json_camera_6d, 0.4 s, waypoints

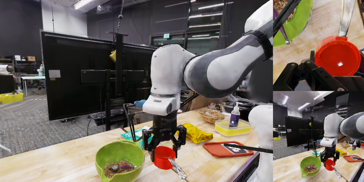R 89 216 430, 1 98 18, 98 -5 20, 73. Camera 419, 3 -98 -18
{"arm": {"position": [0.089, 0.216, 0.430], "rotation": [-0.210, -0.171, 0.963, 0.978, -0.049, 0.205], "gripper": 0.073}}

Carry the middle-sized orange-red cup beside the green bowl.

{"arm": {"position": [0.112, 0.225, 0.402], "rotation": [-0.392, -0.174, 0.904, 0.919, -0.038, 0.391], "gripper": 0.033}}
